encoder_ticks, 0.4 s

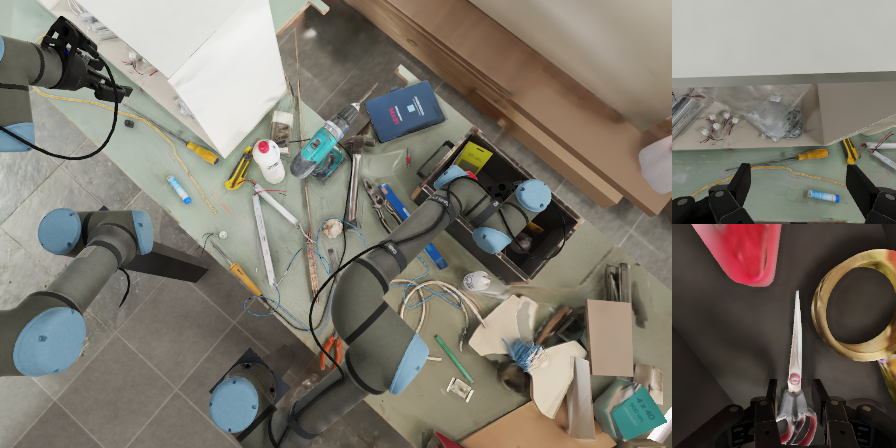R joints -94 -146 -50 -78 85 -63, 796 -521 31, -5 -8 -100, 85 -52 -1, 35. L joints -46 -53 -111 -86 73 41, 366 363 415, 45 0 -89, 0 -100 0, 88. Camera 324 -338 1374, 13 12 -98, 68 -74 0
978,389,1476,1161,3010,1336,35,1527,1443,783,1067,2879,2512,88

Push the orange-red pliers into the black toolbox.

979,428,1570,1027,3010,1336,36,1448,1516,630,1120,2937,2285,73
